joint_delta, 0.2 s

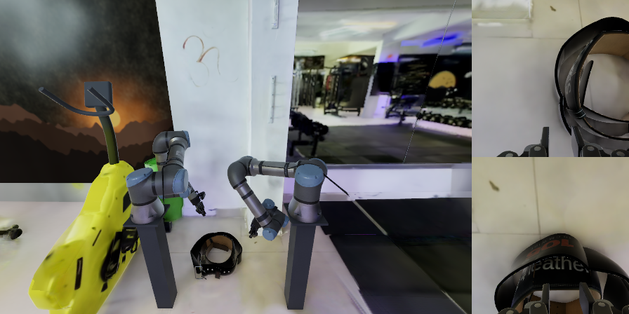R joints -32 -188 -124 64 96 148, 281 -144 250, 12 37 -92, -99 2 -12, 33. L joints -79 -166 -106 -10 64 -256, 490 227 271, -10 -46 -88, -100 3 10, 25. Camera -740 -78 1212, 94 2 -34, 2 -100 -2

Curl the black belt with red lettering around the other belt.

R481501498497507482499 L504506497496501504499
